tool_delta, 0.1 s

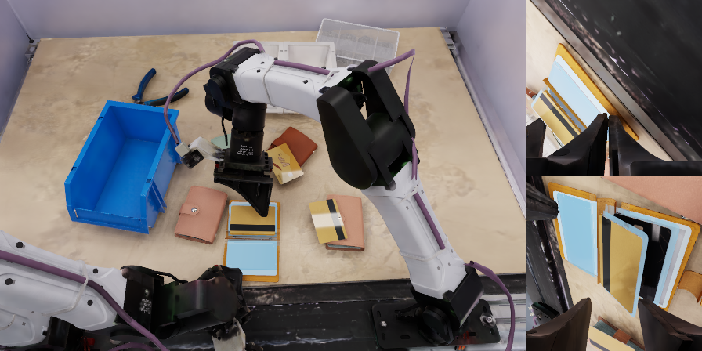R -7 645 338, -11 81 -57, -2 57 82, 41. L -48 685 210, 55 76 35, -64 65 -40, 0. Camera 702, 0 85 53, 100 0 0

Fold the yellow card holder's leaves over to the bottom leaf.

R499477492512505506499 L500505500497501500500
